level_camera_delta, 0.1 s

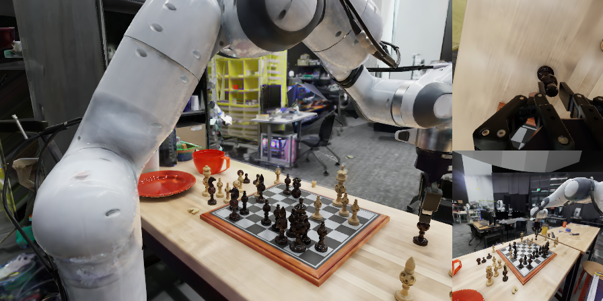R 464 321 604, 1 100 0, -48 0 -88, 23. Camera 395, 0 25 97, 100 1 0

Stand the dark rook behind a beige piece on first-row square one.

R501499500500500501477
